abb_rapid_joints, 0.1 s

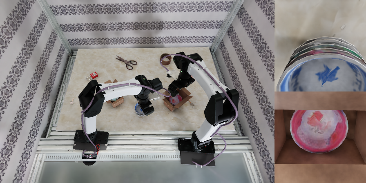R joints 21 97 87 -81 0 -22, 276 -193 160, -1 -1 -100, 69 -73 0, 92. L joints -54 107 83 -65 0 0, 192 10 91, 2 -2 -100, -83 -55 -1, 92. Camera -193 -7 925, 50 6 -87, 9 -100 -2
T_ROB_R: MoveAbsJ [21.4,97.0,87.1,-81.1,0.1,-21.7], vmax, fine, tool0;
T_ROB_R: g_MoveTo 91.5;
T_ROB_L: MoveAbsJ [-54.5,107.0,83.4,-64.8,0.4,-0.2], vmax, fine, tool0;
T_ROB_L: g_MoveTo 92.4;

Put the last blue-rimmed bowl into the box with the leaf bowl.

T_ROB_R: g_MoveTo 92.6;
T_ROB_L: MoveAbsJ [-54.4,107.4,80.9,-64.1,0.3,-0.2], vmax, fine, tool0;
T_ROB_L: g_MoveTo 93.0;
